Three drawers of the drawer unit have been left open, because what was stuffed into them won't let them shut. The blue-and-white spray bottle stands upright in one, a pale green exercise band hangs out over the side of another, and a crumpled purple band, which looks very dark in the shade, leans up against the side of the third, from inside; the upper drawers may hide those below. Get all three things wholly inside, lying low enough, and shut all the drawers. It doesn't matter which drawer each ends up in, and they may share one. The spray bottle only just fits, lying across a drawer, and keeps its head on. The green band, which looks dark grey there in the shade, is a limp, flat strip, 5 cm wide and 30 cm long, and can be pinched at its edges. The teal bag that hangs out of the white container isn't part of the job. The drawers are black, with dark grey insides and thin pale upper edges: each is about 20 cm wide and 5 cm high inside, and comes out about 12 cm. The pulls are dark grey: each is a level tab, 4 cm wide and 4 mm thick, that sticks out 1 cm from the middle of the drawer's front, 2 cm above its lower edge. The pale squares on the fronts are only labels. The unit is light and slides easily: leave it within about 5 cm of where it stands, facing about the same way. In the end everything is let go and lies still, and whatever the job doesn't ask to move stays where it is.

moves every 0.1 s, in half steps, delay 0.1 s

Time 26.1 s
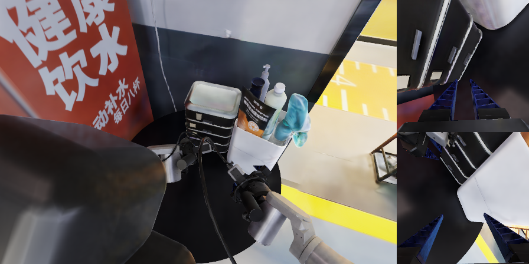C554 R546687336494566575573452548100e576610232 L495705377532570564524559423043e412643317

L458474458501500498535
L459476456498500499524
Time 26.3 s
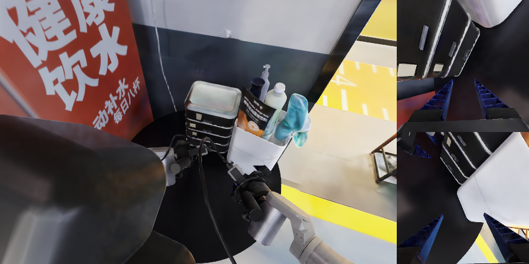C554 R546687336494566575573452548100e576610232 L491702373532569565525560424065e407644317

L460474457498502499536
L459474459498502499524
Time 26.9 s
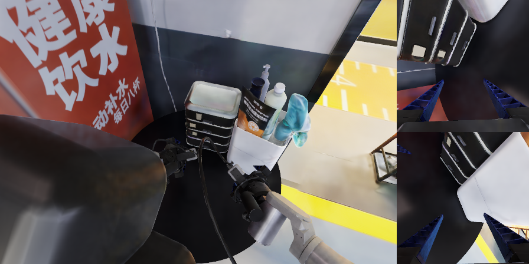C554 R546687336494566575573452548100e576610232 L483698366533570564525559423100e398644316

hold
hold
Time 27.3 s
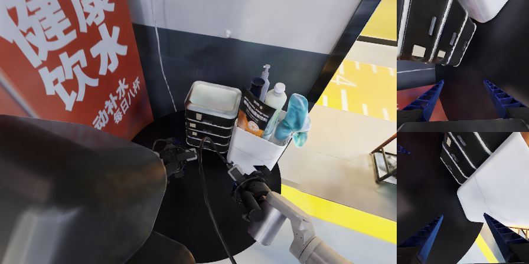C554 R546687336494566575573452548100e576610232 L483698366533570564525559423100e398645316

hold
hold
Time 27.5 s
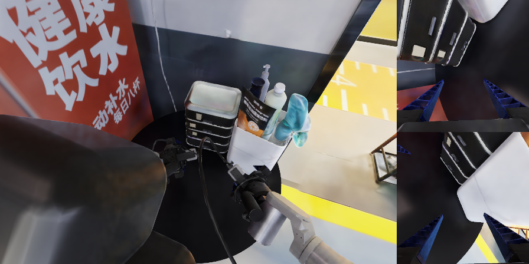C554 R546687336494566575573452548100e576610232 L483698366533570564525559423100e398645315

hold
hold
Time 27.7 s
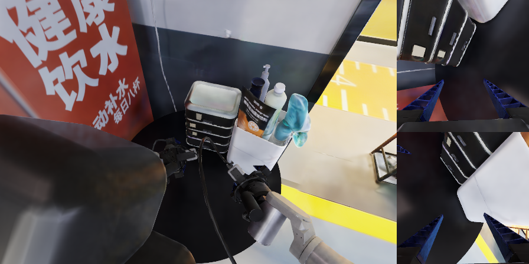C554 R546687336494566575573452548100e576610232 L483698366533570564525559423100e398645315

hold
hold
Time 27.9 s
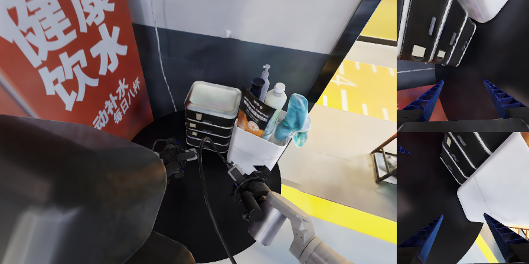C554 R546687336494566575573452548100e576610232 L483698366533570564525559423100e398645315

hold
hold
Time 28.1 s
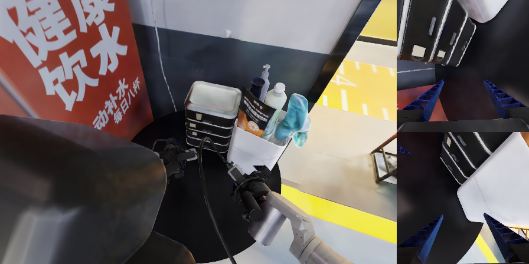C554 R546687336494566575573452548100e576610232 L483698366533570564525559423100e398645315

done
